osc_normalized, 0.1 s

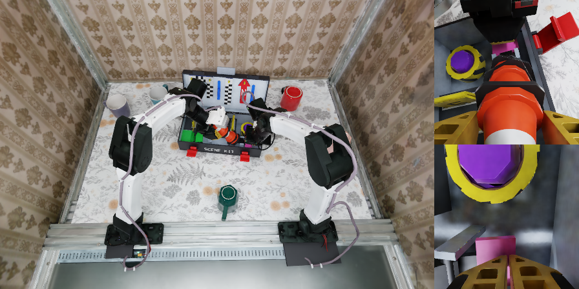R 349 -134 48, 21 16 -96, -12 -97 -19, 0. L 363 -6 121, -9 -69 -72, -94 30 -17, 45. Camera -159 8 901, 51 0 -86, -1 -100 -1

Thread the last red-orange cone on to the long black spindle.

[0.000, 0.000, 0.000, 0.000, 0.000, 0.000, 0.99, -0.004, -0.017, -0.016, 0.000, 0.000, 0.000, 0.26]
